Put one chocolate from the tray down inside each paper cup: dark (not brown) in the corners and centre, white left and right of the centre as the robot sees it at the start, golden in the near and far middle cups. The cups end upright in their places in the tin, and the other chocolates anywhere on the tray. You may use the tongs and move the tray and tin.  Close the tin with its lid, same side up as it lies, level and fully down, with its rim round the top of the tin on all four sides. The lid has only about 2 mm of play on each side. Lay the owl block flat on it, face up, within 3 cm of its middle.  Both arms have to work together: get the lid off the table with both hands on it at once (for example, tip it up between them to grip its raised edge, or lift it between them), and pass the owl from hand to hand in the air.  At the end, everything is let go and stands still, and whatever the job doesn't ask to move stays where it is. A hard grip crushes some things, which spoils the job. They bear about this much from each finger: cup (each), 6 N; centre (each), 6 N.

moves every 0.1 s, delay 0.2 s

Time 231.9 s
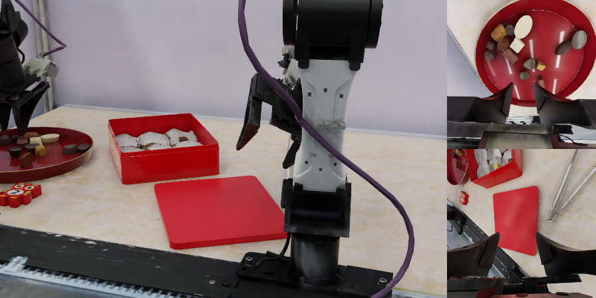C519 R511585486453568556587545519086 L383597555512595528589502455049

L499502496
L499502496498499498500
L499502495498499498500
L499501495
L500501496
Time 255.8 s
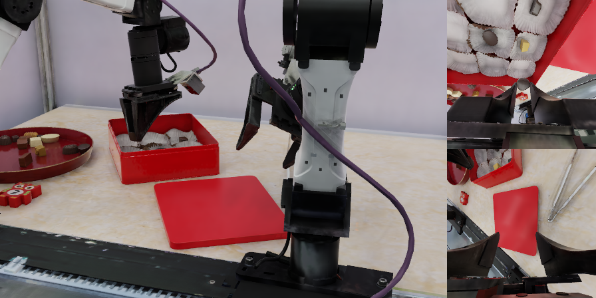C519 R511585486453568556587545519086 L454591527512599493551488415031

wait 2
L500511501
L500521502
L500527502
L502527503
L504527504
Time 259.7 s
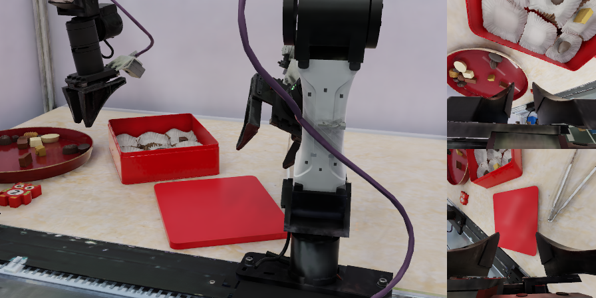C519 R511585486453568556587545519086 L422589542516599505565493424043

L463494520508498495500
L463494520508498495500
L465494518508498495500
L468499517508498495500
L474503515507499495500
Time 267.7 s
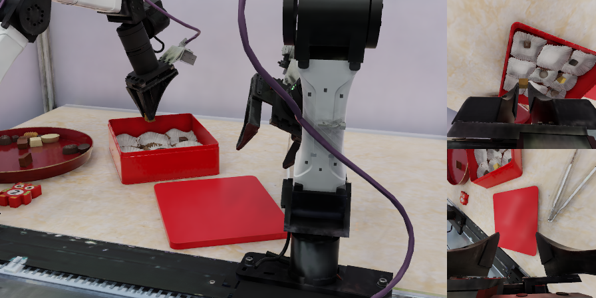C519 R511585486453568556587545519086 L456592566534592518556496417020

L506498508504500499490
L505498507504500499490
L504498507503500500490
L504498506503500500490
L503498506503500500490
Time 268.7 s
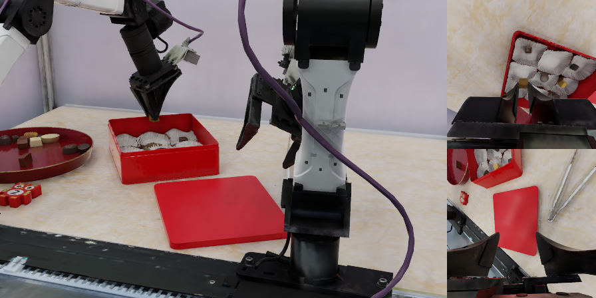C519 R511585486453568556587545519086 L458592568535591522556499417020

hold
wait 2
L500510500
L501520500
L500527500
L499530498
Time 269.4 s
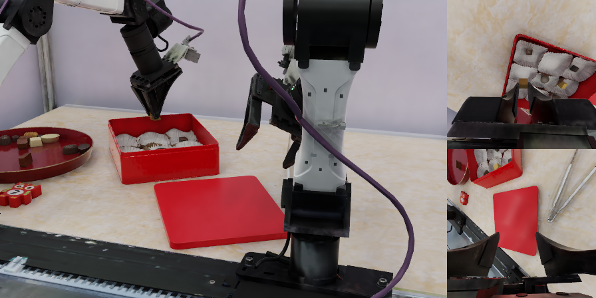C519 R511585486453568556587545519086 L458592569535591523556499417020

L500529499
L500528500
L500529500
L500529500
L500522499
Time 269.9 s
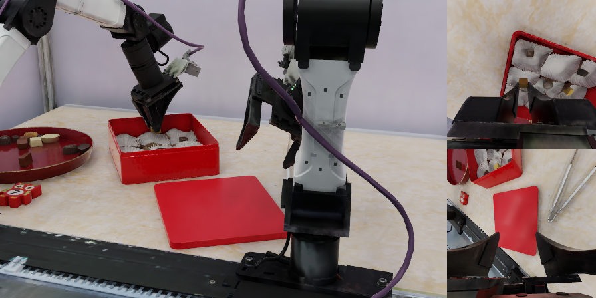C519 R511585486453568556587545519086 L458601569535591523556499417020

L499515499
L499509499
L498507498
L498507497
L497508496
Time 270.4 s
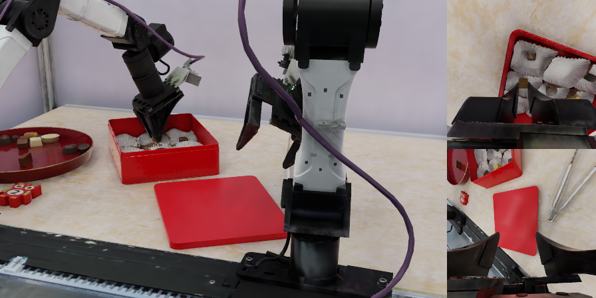C519 R511585486453568556587545519086 L459605570536590524556500417020

L497507496498500501514
L498505497499500501508
L499503499499500500507
L499502499
hold
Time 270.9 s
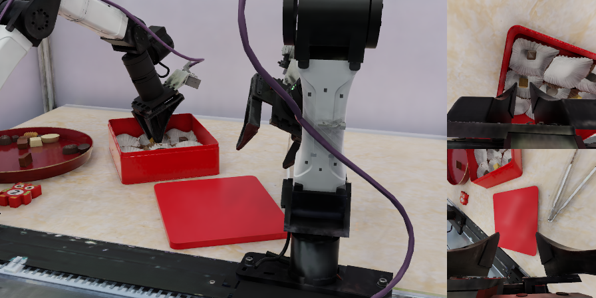C519 R511585486453568556587545519086 L458606569535591523556499417028

hold
hold
L501480500
L501460500
L493444498500502500524
L485434497500503500524
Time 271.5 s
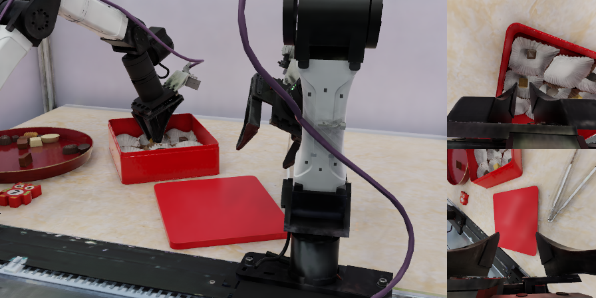C519 R511585486453568556587545519086 L458605568534591522556499417028

L469449489499506502518
L457457486499508503500
L454463489500509502500
L452471489500510502500
L454478488500512502500
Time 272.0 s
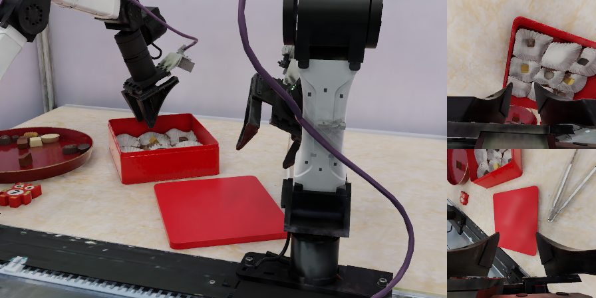C519 R511585486453568556587545519086 L449594567532593518552499415051

L458483485499512502500
L457482485500513502500
L457479487501513501500
L460478488501512501500
L463484489501511500500
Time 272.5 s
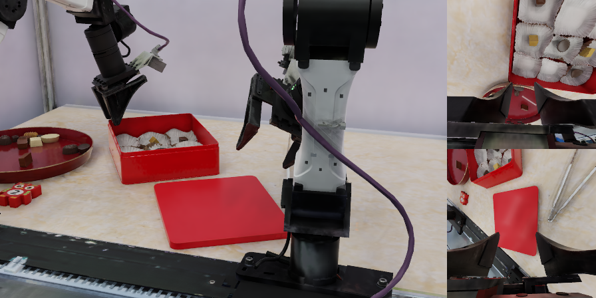C519 R511585486453568556587545519086 L433593563529595512544498410051

L468490489501511500500
L472495488500510500500
L480494492501509499500
L489493496503507498500
L495493498504505497500
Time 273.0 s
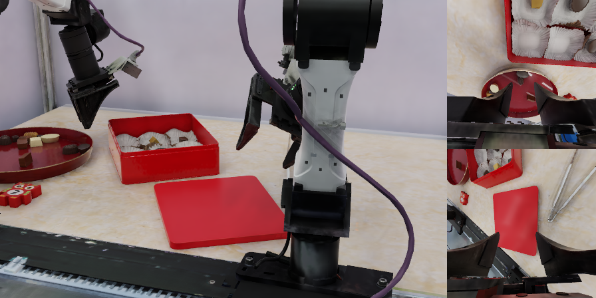C519 R511585486453568556587545519086 L419596559527596506535496406051

L499493500504504497500
L500492502504502497500
L500492503504502497500
L500494501503501497500
L499495500503501497500
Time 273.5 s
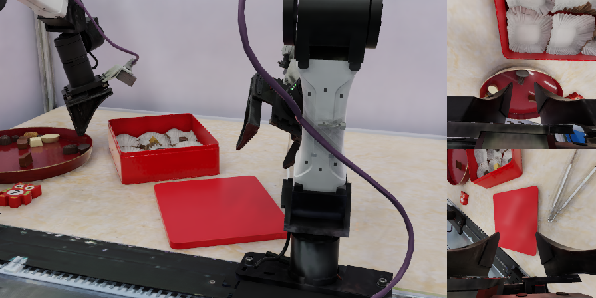C519 R511585486453568556587545519086 L418598559527596506533497406051

L499494501503501497500
L500491501503501497500
L500488502503501497500
L500487501502501497500
L500487500502501498500
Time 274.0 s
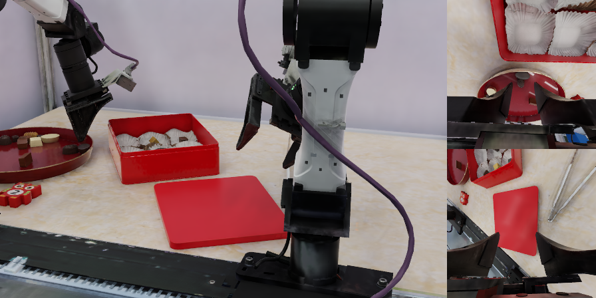C519 R511585486453568556587545519086 L418601559527596507533498405051

L500487500502501498500
L499487500502501498500
L499487500502501498500
L499488499
L500493498
L500498497
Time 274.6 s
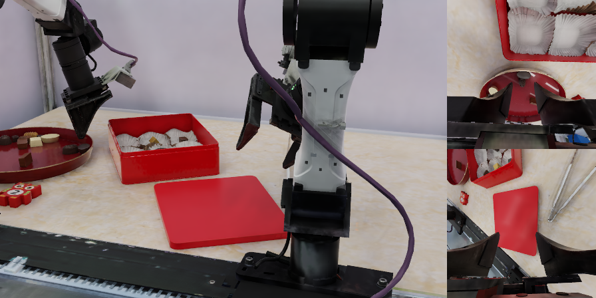C519 R511585486453568556587545519086 L418598560529595510532500405051

L500503497
L499504497
L500504498
L500503499
L500503499
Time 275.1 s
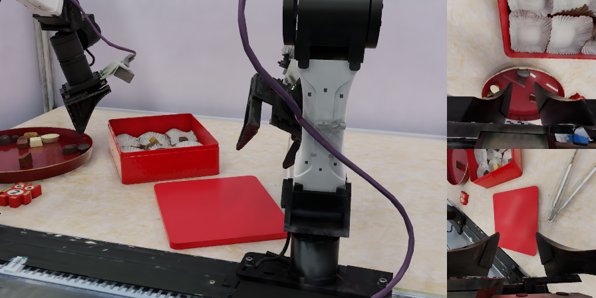C519 R511585486453568556587545519086 L418597559529595509532499405051

L500503500
L500503500
L500503500
L500503500
L500503500
L500503500
L500503500
L500503500
L500503500
L500502500
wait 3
L501506501
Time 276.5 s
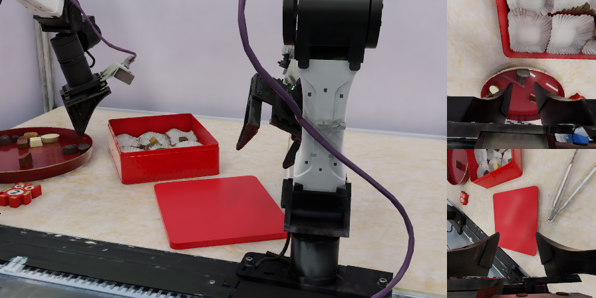C519 R511585486453568556587545519086 L418598559529595508532499405051

L503513501
L503518501
L503519502
L502517504
L502515506
L502515506
L502516505
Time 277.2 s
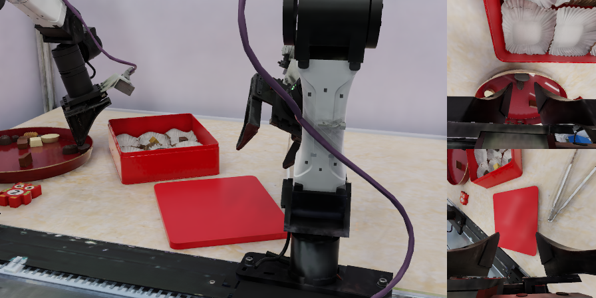C519 R511585486453568556587545519086 L418604558529596507532497405051

L503511505
L503505505
L503501506
L502499505
L502499504
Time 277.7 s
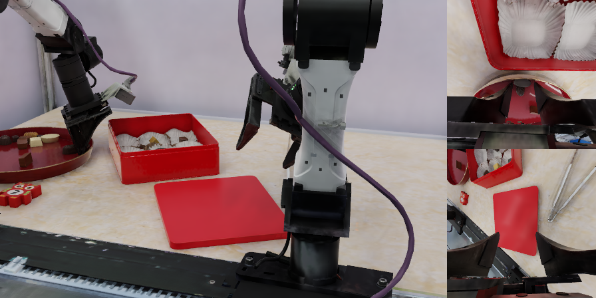C519 R511585486453568556587545519086 L418609558529596507532498405051

L501499503
L501499503501500499461
L500499502501500500461
L501500501500500500472
L501500500500500500477
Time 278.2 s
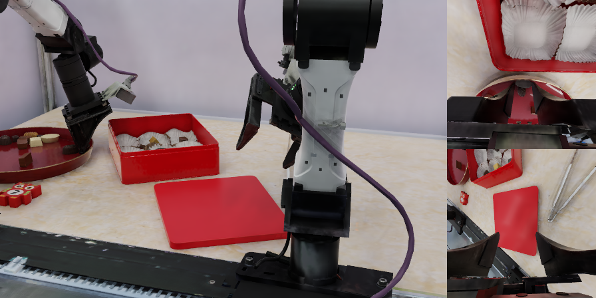C519 R511585486453568556587545519086 L418608559529595508532498405037

L500500500500500500477
L500500500500500500477
L500479500
L500458500
L503438501
L507423503
L516430500504502504490
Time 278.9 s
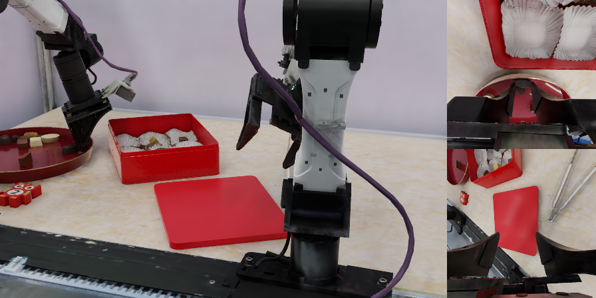C519 R511585486453568556587545519086 L418604560529595507532498405037

L524442496506504510490
L533462493508506515490
L536477495509507519490
L523490499507504517490
L515502504506502518490
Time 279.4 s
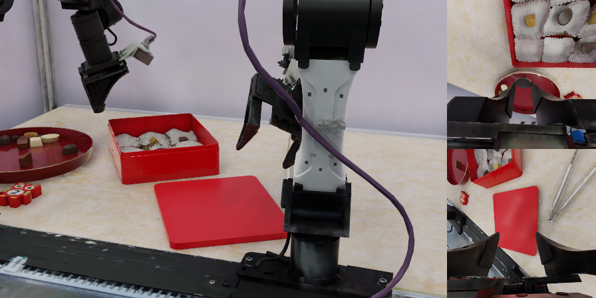C519 R511585486453568556587545519086 L432584562524596515523510403037

L509504505506501517490
L509500509508500516490
L507496507508500512490
L505499503506500508490
L499502502504499505490
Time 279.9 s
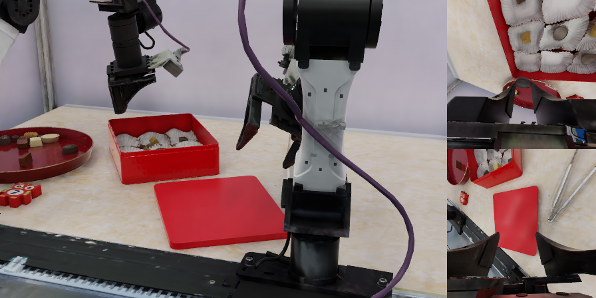C519 R511585486453568556587545519086 L442587563508598520514519403037

L496505504503498504490
L496508505502498503490
L497510504502498503490
L497511503502498503490
L497511503502498503490
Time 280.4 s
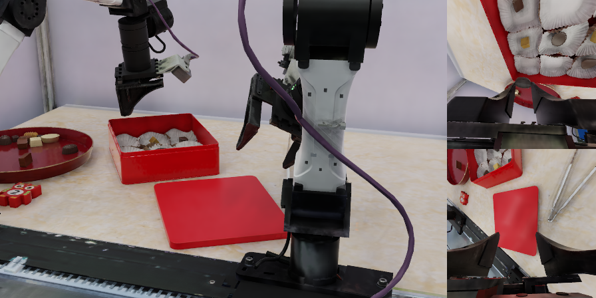C519 R511585486453568556587545519086 L443589563506597522513521403037

L497509504502498502490
L498506504502498502490
L497503504502499502490
L497502503
L496501503502499502490
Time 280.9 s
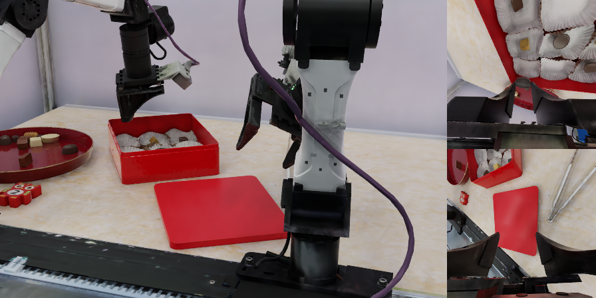C519 R511585486453568556587545519086 L443591563506597522513521403037

L496501502501499502490
L496500502
L497499502
hold
hold
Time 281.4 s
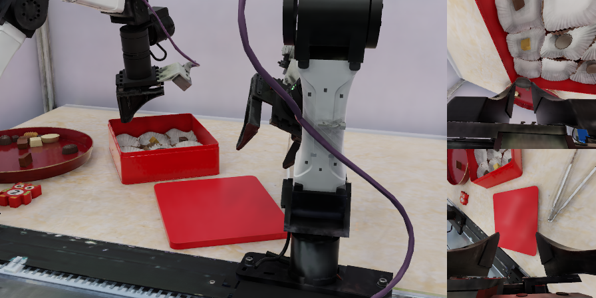C519 R511585486453568556587545519086 L442592564504597523513522403037

hold
hold
hold
L501498500
L501498500
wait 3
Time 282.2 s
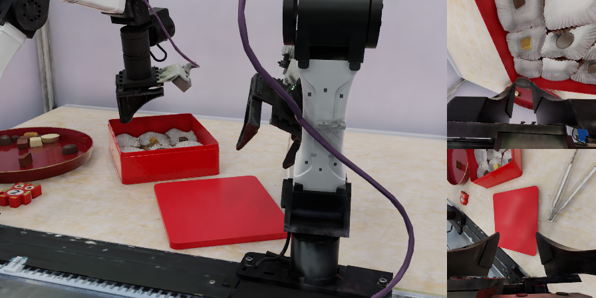C519 R511585486453568556587545519086 L442592564504597523513522403037

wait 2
L501509501
L502517502
L502523502
L502528501
L501529500
L501528500
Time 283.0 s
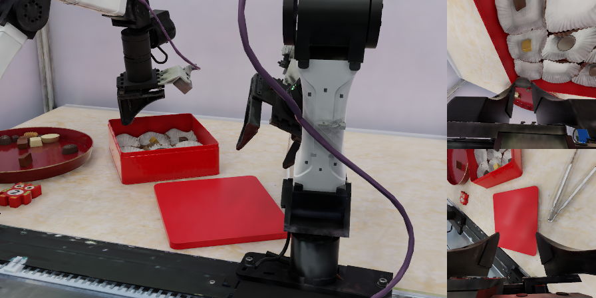C519 R511585486453568556587545519086 L442596564503597523513522403037

L501526501
L501526501
L502520501
L501514501
L501508501
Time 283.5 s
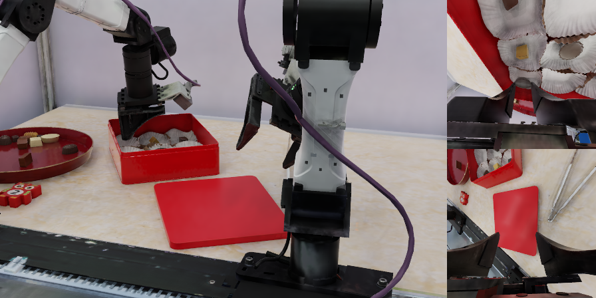C519 R511585486453568556587545519086 L442603564503597522513522403037

L500506500
L500506499
L499506498
L499505498500500500514
L500503499500500500508
